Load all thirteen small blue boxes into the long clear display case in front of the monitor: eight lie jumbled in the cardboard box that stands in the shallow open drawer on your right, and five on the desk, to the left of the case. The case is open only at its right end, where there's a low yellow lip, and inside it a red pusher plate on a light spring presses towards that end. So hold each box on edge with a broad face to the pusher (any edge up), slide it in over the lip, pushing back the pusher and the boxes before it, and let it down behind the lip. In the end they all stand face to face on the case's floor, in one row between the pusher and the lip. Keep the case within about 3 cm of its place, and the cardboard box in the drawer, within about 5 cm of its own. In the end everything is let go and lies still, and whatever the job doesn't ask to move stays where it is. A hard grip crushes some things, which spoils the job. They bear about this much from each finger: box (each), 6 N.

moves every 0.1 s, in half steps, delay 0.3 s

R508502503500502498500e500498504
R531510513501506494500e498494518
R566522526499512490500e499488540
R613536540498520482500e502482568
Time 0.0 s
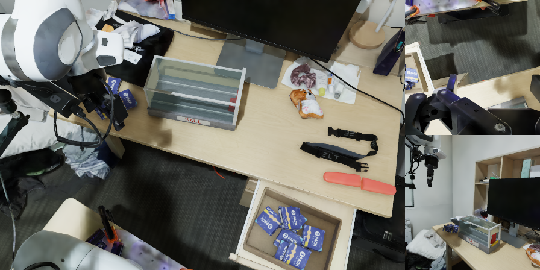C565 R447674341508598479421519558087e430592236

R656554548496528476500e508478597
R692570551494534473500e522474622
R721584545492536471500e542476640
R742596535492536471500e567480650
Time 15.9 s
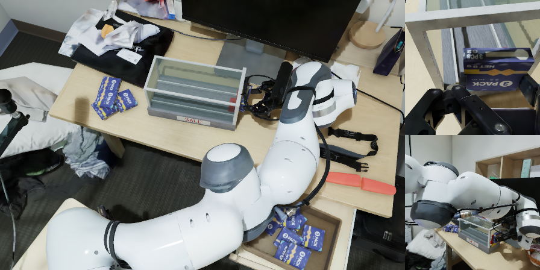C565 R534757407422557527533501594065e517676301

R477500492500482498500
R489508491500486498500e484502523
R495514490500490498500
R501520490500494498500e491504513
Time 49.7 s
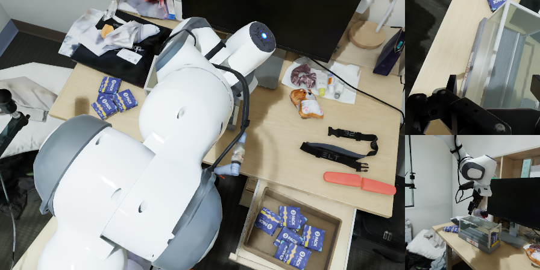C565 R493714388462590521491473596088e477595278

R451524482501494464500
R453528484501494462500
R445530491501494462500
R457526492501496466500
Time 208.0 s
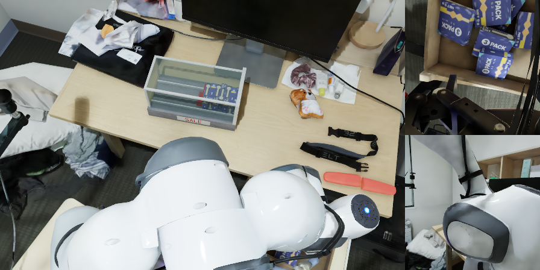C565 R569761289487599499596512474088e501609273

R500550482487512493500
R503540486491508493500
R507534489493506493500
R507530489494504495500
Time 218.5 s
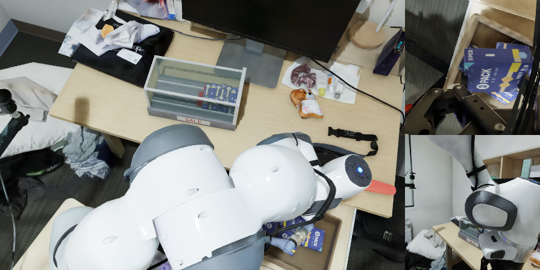C565 R563753319481598509598519502063e498608276

R494510588531472513500
R494512594533470513500
R497512584529474513500
R496512592531474513500e553550489
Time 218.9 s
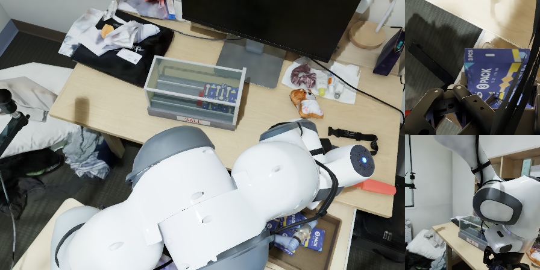C565 R561751328475596515596522516063e499609276

R494512598533472513500e555556489
R496512588531476513500
R496512590533474513500
R496512596533472515500
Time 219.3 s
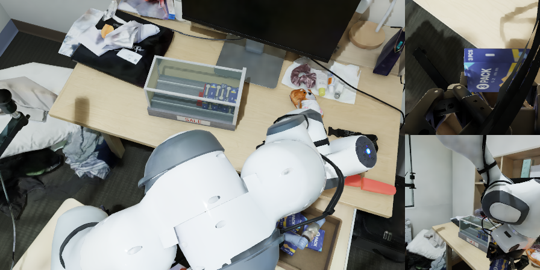C565 R558750341467592521590525535063e504613276

R496510588531476513500
R498510594533474513500
R495510600535472515500
R498510590531476513500
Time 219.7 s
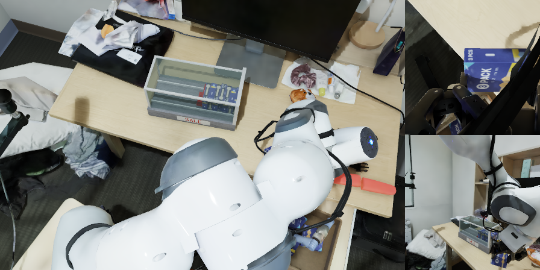C565 R555750351459588525584525549063e508618276

R498512596533476513500
R497514600533472513500
R498514590529476513500
R500516596531474513500
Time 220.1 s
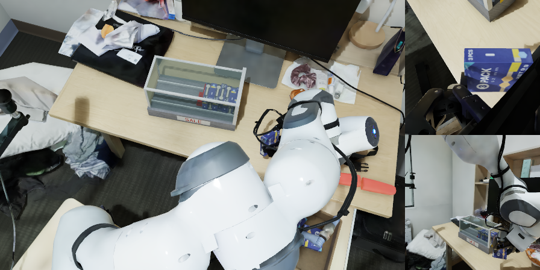C565 R553749364450581529573523564063e514626279

R499518600533472513500
R502518589529476511500
R504522595529474513500
R502524598531472513500
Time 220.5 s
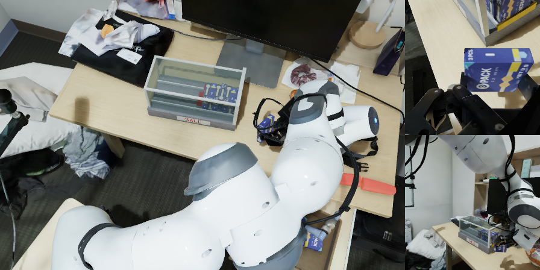C565 R550749375440574530562518577063e518636283

R504524591529476513500
R502536595531480511500
R500542590529484511500
R501544584529486511500
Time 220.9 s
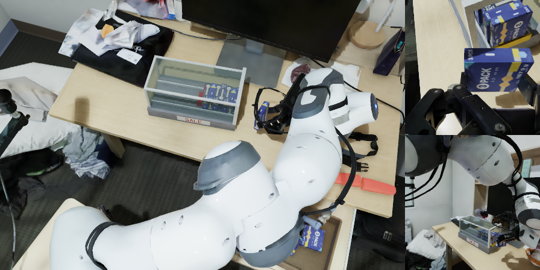C565 R548748385433569528550513586063e520647289

R504540565523492508500
R498538550518496506500
R491534535514498505500
R486526527512498505500
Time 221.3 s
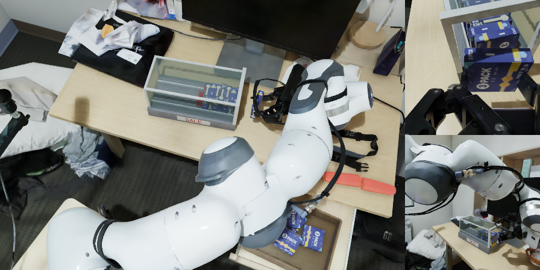C565 R545751398426562527539506592063e519662298

R486522523510498503500
R486520521510498503500
R488520519508498503500
R488520517508498503500
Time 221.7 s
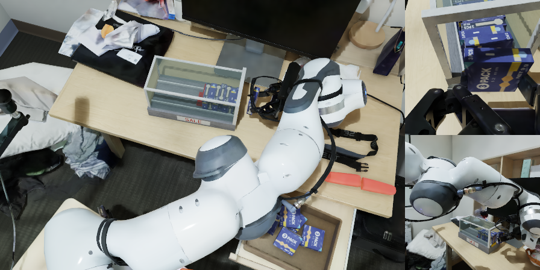C565 R542753402425560527537504593063e517669302

R488522517508500501500e498522504
R489522515508500501500
R493522513508500503500
R497522512508502503500
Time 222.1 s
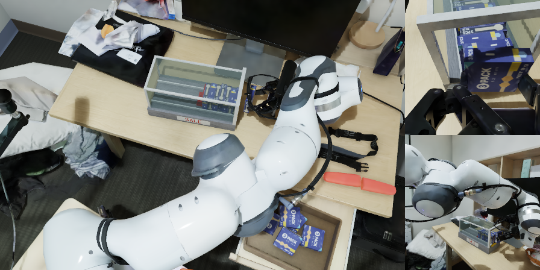C565 R540754403424560526535503594063e516670303

R499520510508504503500e500516498
R501520508508504501500
R503518508508504501500
R503518508508504501500
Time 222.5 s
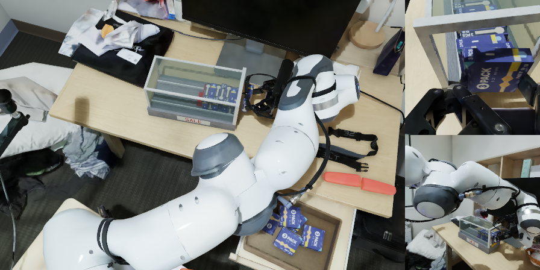C565 R539754404424559525534503594063e515671304

R503516508506504501500
R503512508506504503500
R503506506504504502500
R504500504
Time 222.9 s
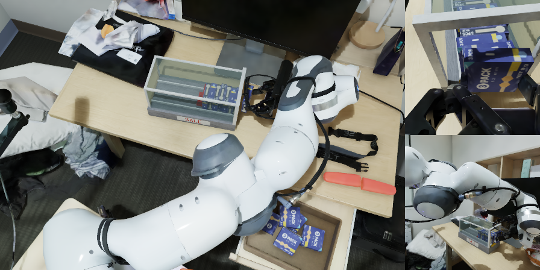C565 R539756404424559526533502594063e516671304

R504496504
R502496502
R500496502
hold
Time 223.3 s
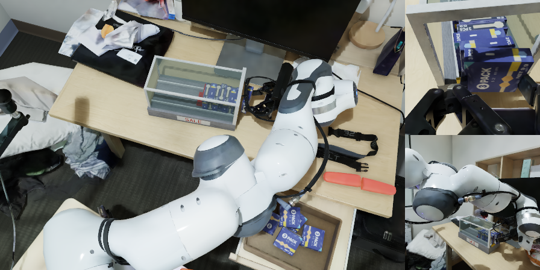C565 R539757405424558528535500594063e516673304

hold
R480502504500494502500
R463504507502490504500
R459506507502488504500
R455506504500486504500
R458504498500484504500
R462502497498484502500
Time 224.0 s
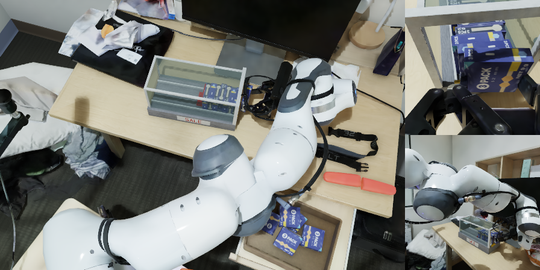C565 R536757407423557528533499594063e515673304

R472502494498488502500
R475504492498488502500
R477504490496488502500
R475504490496488502500
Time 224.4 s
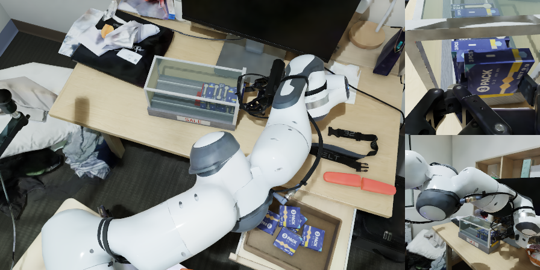C565 R531757408421557524529499596063e514673306

R475506492496486500500
R475506492496486500500
R481506490496488500500
R489506489496492500500
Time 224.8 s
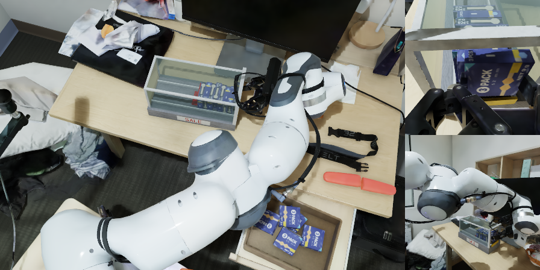C565 R529757409420556522526499597063e513674307

R493506485496494500500
R495506484496494500500
R495506484496494500500
R495506484496494500500
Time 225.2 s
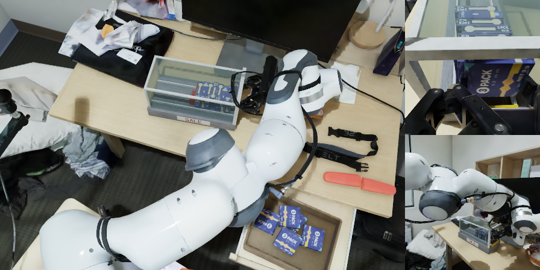C565 R527757409420556520524499597063e512674309

R497506488
R497504492
R498502496
hold
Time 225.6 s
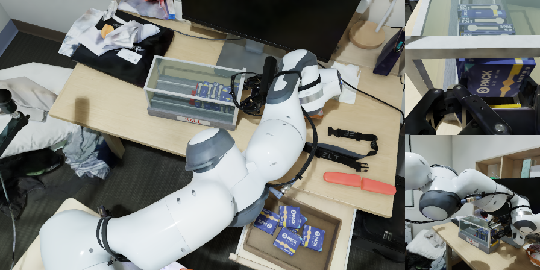C565 R527757408419556518522500598063e512674309

hold
hold
hold
R500508502
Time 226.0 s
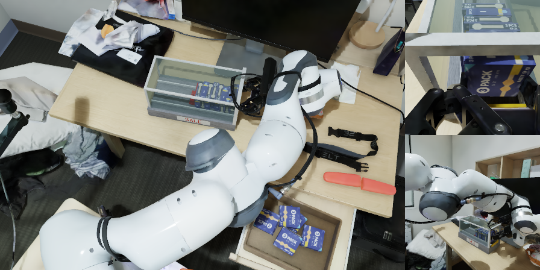C565 R527758407419556517521501598063e512675309

R500514502500502500500
R500520502
R500520502
R504522502500504498500
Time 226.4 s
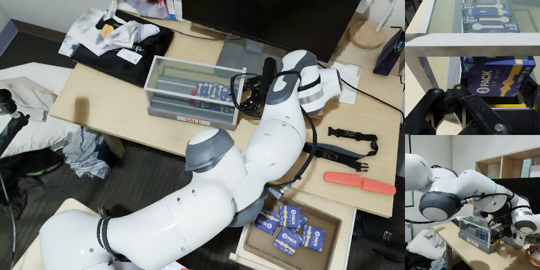C565 R526758407419556517521501598063e512675309

R506522503502506498500e502500496
R510522503502508498500
R510518503502508498500
R508514505502506498500
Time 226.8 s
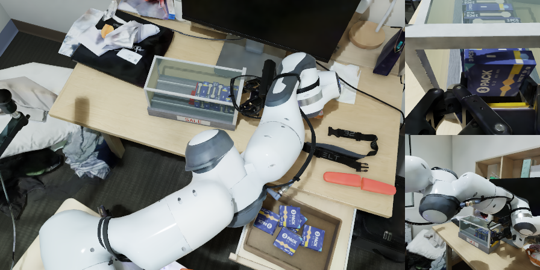C565 R526760407419556517522501598063e511677309

R506508505502506498500
R506506505
R506506505
R506506505
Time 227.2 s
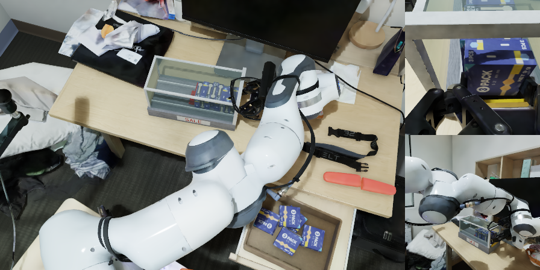C565 R527762407419556518522501598063e511677309

R504504502
hold
R500496498
R500494498
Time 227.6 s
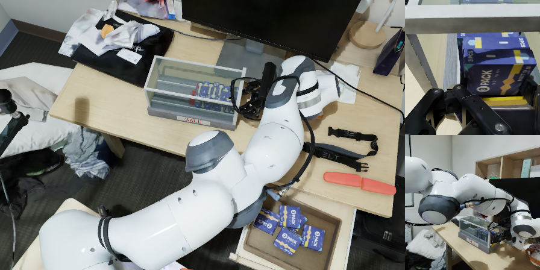C565 R527763407420556520524500597063e512677309

R500494498
R500494498
R498494498
R498496498
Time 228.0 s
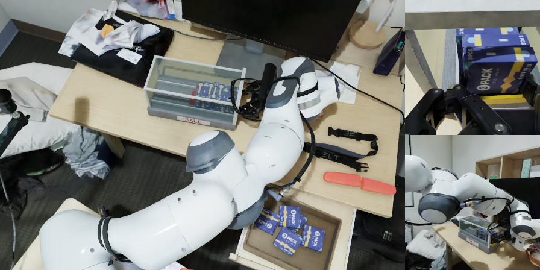C565 R527763407420557521525500597063e512676308

hold
hold
hold
hold
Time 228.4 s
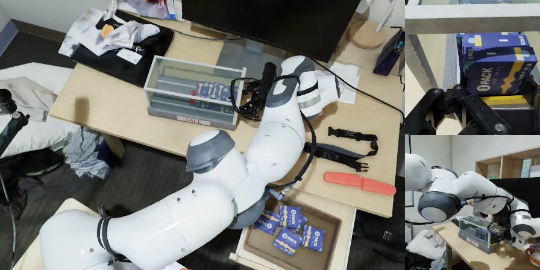C565 R527762407420557520525500597063e512675308

R504502500500500502524
R508504501500500502524
R518502496500504502521
R529500492500506502512
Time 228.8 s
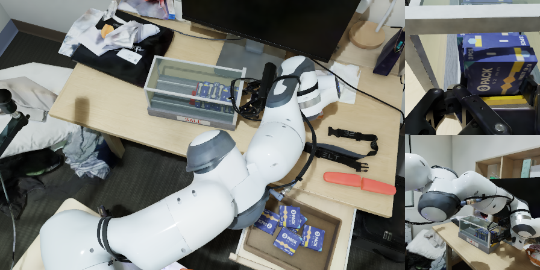C565 R527762407420557520525500597066e513675308

R548490482500510502500
R567482474500514502500e514502481
R576470460506508499500
R574462452510500495500
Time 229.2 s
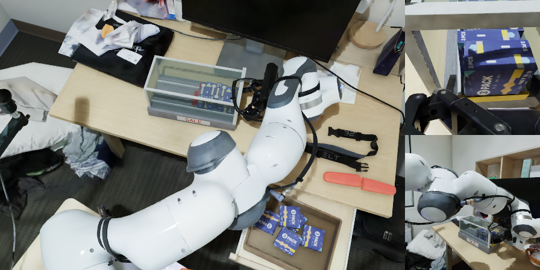C565 R530762406421557522527500596088e513675306

R554464460508494495500
R535464463511486493500
R523468466513478491500
R515472463515474489500
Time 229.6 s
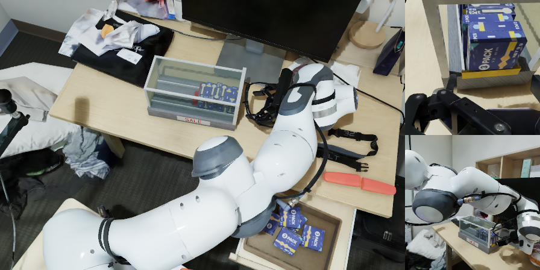C565 R542758401423557528531495595088e516673303

R516478459513472489500
R514484457509474491500
R511490465505480492500
R509494469503482492500
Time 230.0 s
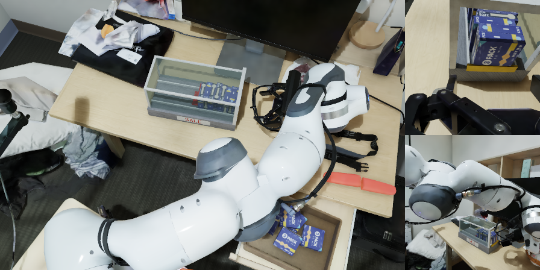C565 R544754398423558527523486596088e517671301

R509496471503482492500
R507498468503482492500
R509496469503482494500
R509496467505482494500
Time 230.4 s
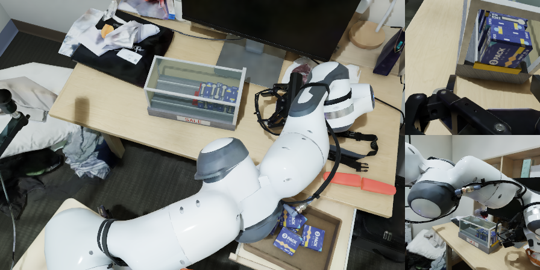C565 R546752394423559523514480597088e518669300

R509496469503484494500
R508498475501488494500
R506498480498490496500
R502500482496492498500
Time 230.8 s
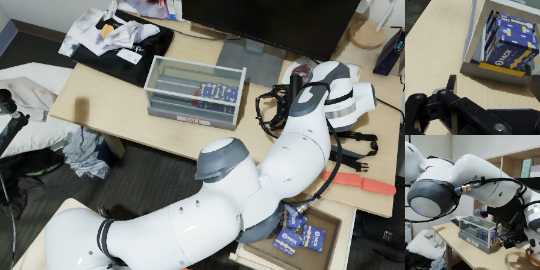C565 R546751391423560520507476597088e518669300

R501500484496492498500
R501502486496494498500
R503500490
R502498496
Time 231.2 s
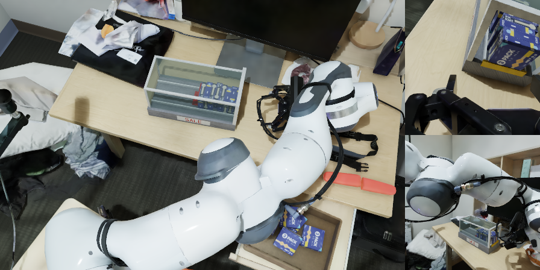C565 R547751390423561519505476597088e518668300

hold
hold
hold
R500502504
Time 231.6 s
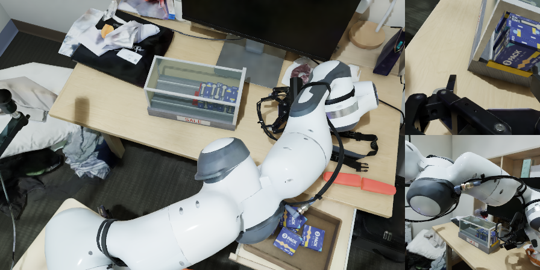C565 R547751388423562517503477597088e518668300

R500502504
R500502504
R500502504
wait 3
R503500484506488497500
R507498468513474493500
R510496455517462489500
R512492449519456490500
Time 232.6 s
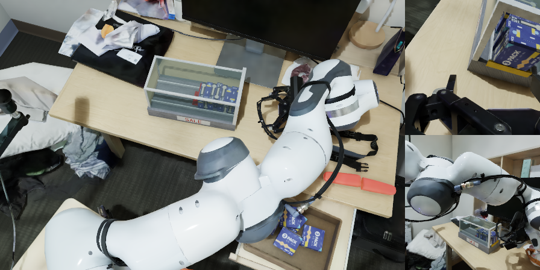C565 R547750388423562516501477597088e518668300

R510492457519460490500
R507494466517466491500e500490500
R505494470513468493500
R503492470511470493500
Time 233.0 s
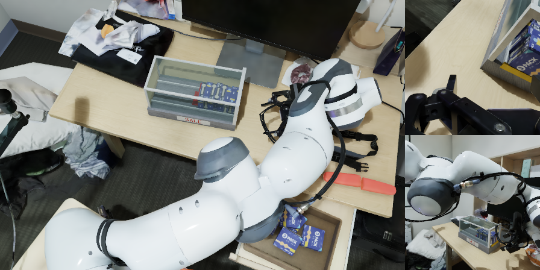C565 R549750382424565507483470594088e518668300

R505490470513468493500
R505490470513468493500
R503488468511466493500
R503488468511466493500
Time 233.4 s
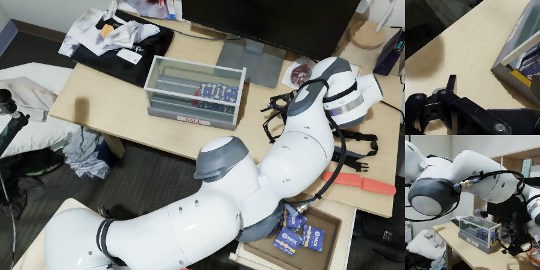C565 R549751377426567500468465588088e517668301

R501488460515460491500
R502488450517456491500
R501488440519454490500
R502490436521456490500
